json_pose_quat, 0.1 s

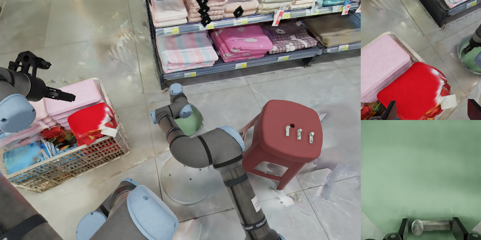R 728 174 18, 0 0 -100, -62 78 0, 59. L 374 486 604, 48 0 -88, 0 -100 0, 87. Camera 87 -38 1171, 47 14 -87, 28 -96 0
{"right": {"position": [0.728, 0.174, 0.018], "rotation": [0.001, -0.328, 0.945, -0.002], "gripper": 0.059}, "left": {"position": [0.374, 0.486, 0.604], "rotation": [0.002, 0.969, 0.002, 0.247], "gripper": 0.087}}

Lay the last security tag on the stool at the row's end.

{"right": {"position": [0.728, 0.174, 0.019], "rotation": [0.002, -0.328, 0.945, -0.001], "gripper": 0.055}}
